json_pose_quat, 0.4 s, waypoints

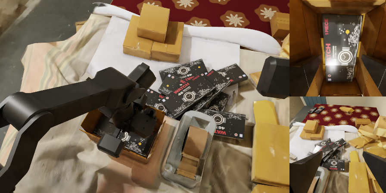R 356 -233 317, 76 2 -65, 2 -100 -1, 86. L 278 101 50, -2 -1 -100, -97 23 2, 85. Camera 82 10 642, 47 8 -88, 18 -98 0
{"right": {"position": [0.356, -0.233, 0.317], "rotation": [0.009, -0.910, -0.009, -0.415], "gripper": 0.086}, "left": {"position": [0.278, 0.101, 0.050], "rotation": [0.011, 0.620, -0.784, -0.001], "gripper": 0.085}}

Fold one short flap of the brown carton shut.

{"right": {"rotation": [0.008, -0.910, -0.009, -0.415]}, "left": {"position": [0.277, 0.108, 0.144], "rotation": [0.004, 0.621, -0.784, -0.001], "gripper": 0.086}}
